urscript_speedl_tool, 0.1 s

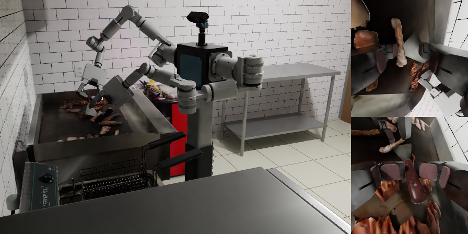R -562 639 2013, -10 63 -77, -88 -42 -23, 0. L -488 659 1907, -71 66 26, -62 -75 22, 71. Base. Camera 1069, 0 34 94, 100 0 0

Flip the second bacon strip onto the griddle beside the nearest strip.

speedl(in_tool([0.074, 0.006, -0.026, -0.08, 0.00, -0.23]), a=5) # right
rq_move(255) # right
speedl(in_tool([-0.006, -0.018, -0.004, 0.00, 0.00, 0.00]), a=5) # left
rq_move(78) # left
set_base([0.000, 0.000, 0.00])
